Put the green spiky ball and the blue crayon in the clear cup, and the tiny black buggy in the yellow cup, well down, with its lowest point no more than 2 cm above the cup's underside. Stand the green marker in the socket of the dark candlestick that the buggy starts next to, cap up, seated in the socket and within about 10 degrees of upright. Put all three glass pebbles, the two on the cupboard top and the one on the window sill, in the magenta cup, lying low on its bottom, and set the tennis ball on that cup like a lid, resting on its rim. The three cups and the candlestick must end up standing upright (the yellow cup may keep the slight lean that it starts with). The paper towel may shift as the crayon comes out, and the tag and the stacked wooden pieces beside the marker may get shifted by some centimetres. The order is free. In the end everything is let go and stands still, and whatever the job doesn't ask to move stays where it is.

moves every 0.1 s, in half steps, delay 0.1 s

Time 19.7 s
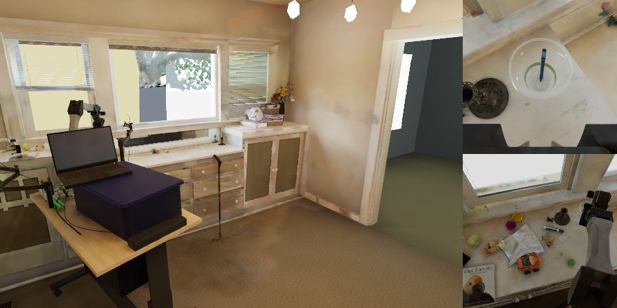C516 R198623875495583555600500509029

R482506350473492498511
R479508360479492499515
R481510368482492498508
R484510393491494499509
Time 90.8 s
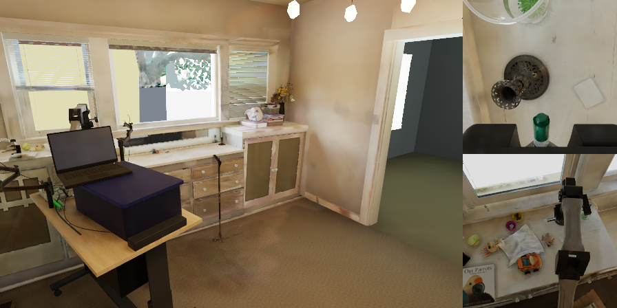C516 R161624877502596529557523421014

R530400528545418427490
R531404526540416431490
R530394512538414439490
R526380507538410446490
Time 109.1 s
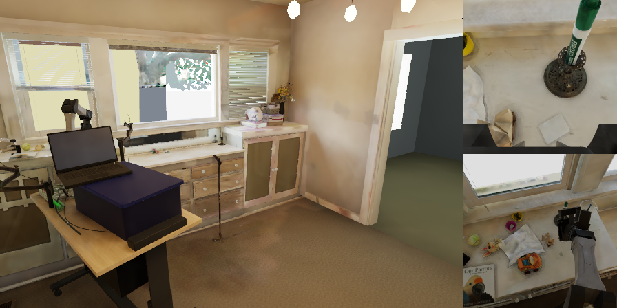C516 R174629857460579547581507558038

R535520439449558464500
R528542440456548475500
R519550446466540483500
R510536464485526491500
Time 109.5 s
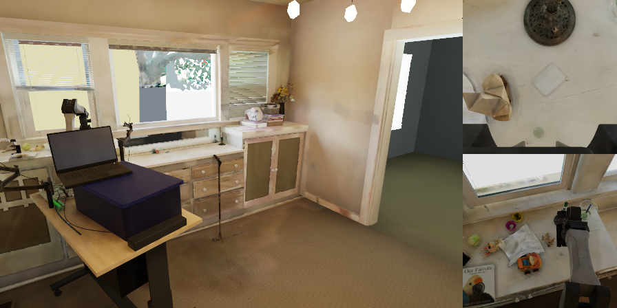C516 R179632845485595527593504537038

R505532470490516496500
R500524477494510499500
R496510491498506499500
R495502497
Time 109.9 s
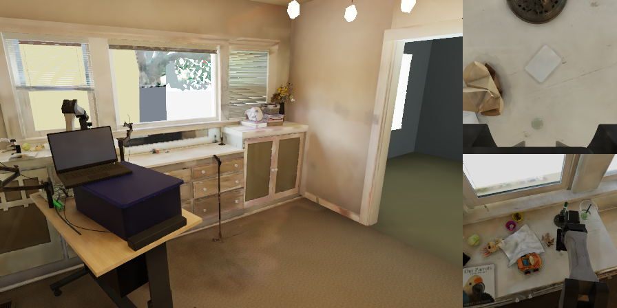C516 R181637841491597522595503530038

R496502500
R497502498
R497502498
R496502495
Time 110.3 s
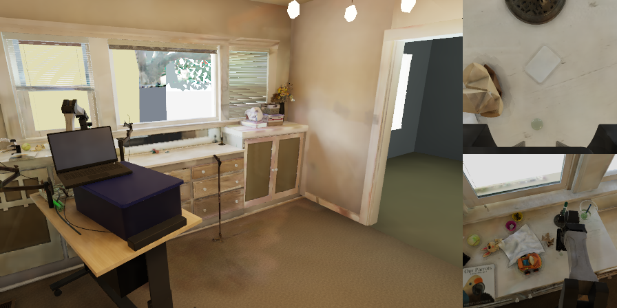C516 R180637841491597523596502529038

R497500498
hold
hold
hold
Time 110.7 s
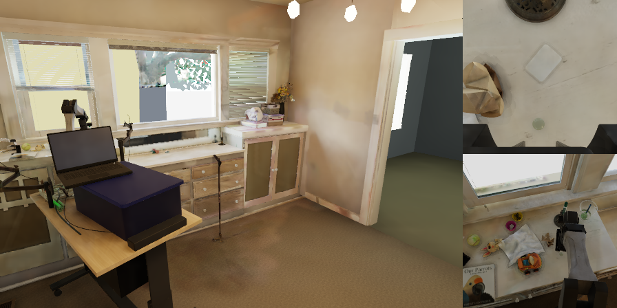C516 R180637840491597522596502528038

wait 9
R497512501
R497526501
R497546498
R497562493497498501500
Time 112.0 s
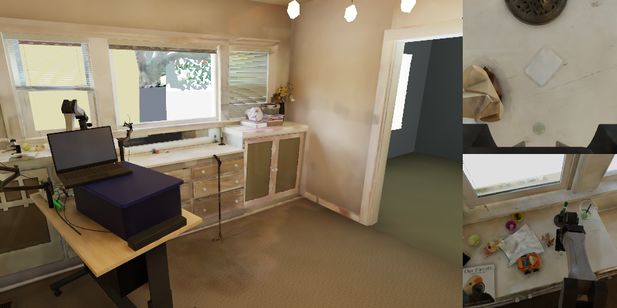C516 R180639841491596525596502528038

R498560492
R501556487491498499500
R499544490491498499500
R499536490489498498500
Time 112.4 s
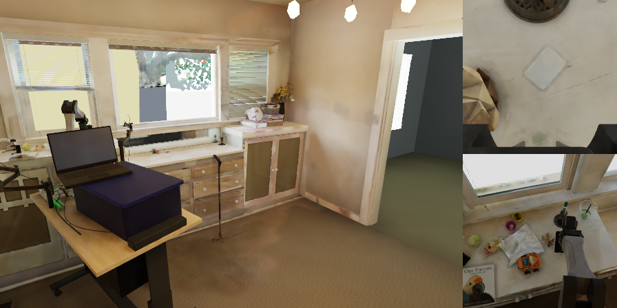C516 R179644842490596528596502528038

R499532490489498498500
R499528490491498499500
R501528491491500499500
R501528491491500499500
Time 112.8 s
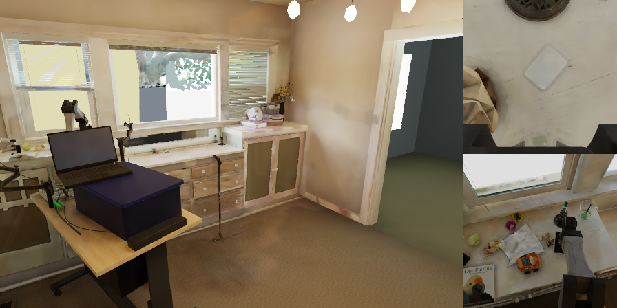C516 R179645841490596527596502529038

R500524493491500499500
R500514496
R498504499
hold
